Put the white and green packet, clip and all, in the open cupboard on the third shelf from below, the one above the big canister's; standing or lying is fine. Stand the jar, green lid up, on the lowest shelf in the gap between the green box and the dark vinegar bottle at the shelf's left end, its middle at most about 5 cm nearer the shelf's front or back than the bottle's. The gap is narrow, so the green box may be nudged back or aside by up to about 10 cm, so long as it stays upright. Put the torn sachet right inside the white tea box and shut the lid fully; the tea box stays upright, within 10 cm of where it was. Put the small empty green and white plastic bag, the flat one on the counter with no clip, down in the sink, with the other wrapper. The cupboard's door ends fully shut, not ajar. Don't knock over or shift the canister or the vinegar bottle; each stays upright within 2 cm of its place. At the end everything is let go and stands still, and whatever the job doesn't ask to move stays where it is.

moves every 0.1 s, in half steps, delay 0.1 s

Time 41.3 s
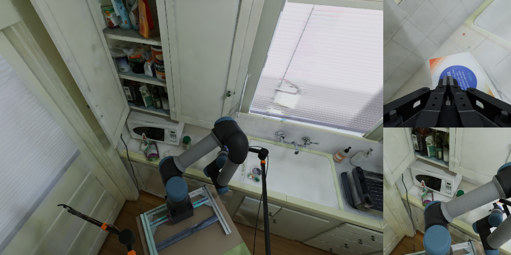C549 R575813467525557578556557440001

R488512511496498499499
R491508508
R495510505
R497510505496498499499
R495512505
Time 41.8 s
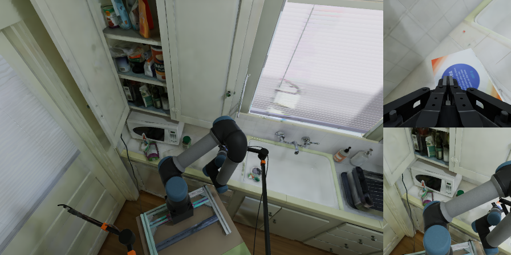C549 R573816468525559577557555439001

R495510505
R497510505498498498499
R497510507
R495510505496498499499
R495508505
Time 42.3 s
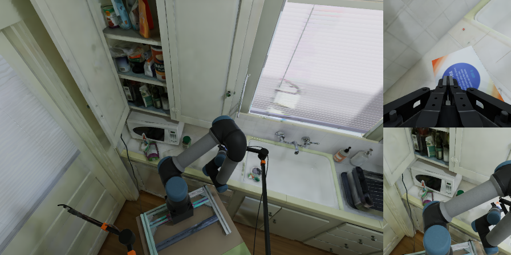C549 R573817469525561576558553438001

R496508503
R497506505498498498499
R497508505
R497508505
R496506503498498500499
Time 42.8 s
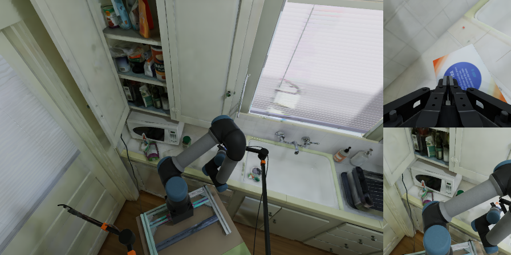C549 R572818469525562575559552438001

R496508503
R497508505496498499499
R497508505
R497506505
R496504503
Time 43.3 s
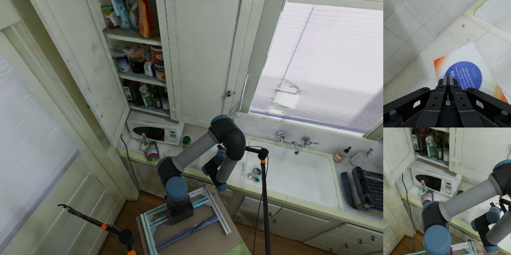C549 R572820470524563574560550437001

R498502502
R498504502
R498504502
R498502502
R498502500
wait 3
R500502500
R500504500
hold
hold
R500502500
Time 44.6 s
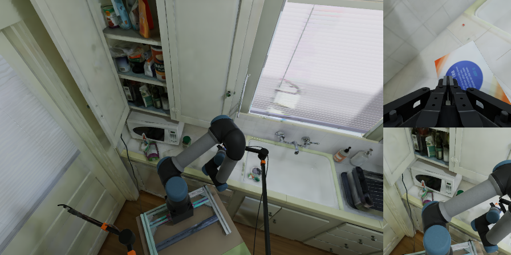C549 R571821470524563574560550437001

hold
R500504500
hold
hold
R500502500
hold
R500504500
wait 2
R500502500
R500504500
R500504500
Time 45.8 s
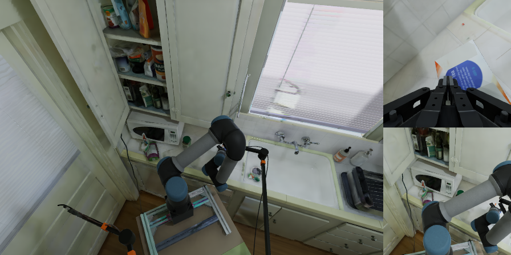C549 R571821470524563574560550437001

R500500500
hold
R500498500
hold
R500468500500500500514
R500438500
R494440499499494496527
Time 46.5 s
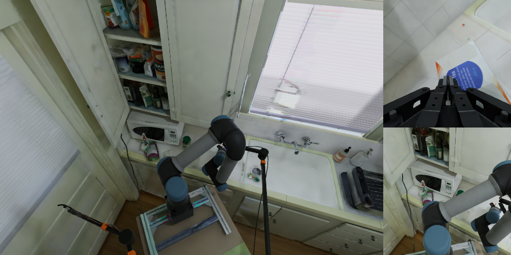C549 R572819470524563574560550437007

R487466499501488494515
R483486497500482492540
R483484497501482494529
R485484497498482492540
R485484497500484492540
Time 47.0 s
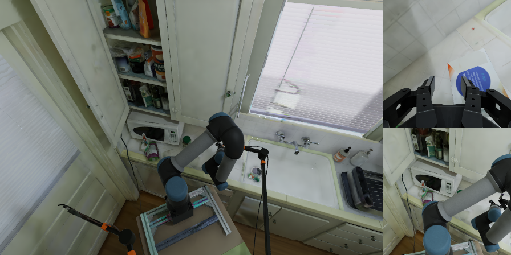C549 R568812470518562576569547445053

R485484497500484492532
R485482497501484494520
R485482497500482492508
R487482497500484492500
R491488498501490494500
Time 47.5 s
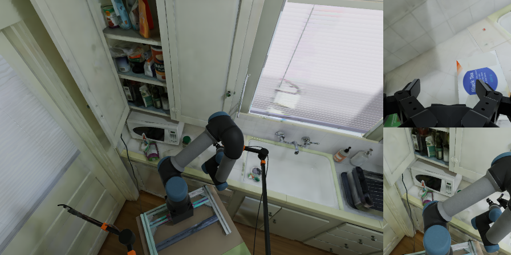C549 R565810470513562578578542454085

R498492498
R502496498
R502496498
R502496498
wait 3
R474502514499490494500
R402508549498466480500
R307518585498434462500
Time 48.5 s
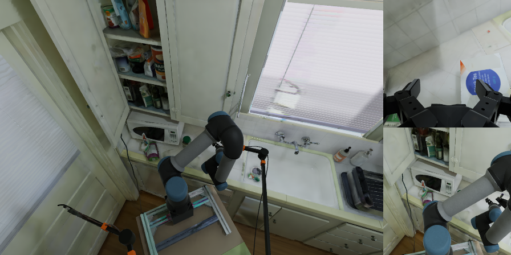C549 R561809471510561579582539459085

R230526597502410449500
R306520561501436465500
R304520541503438467500
R317518524506442468500
R308518519507440466500
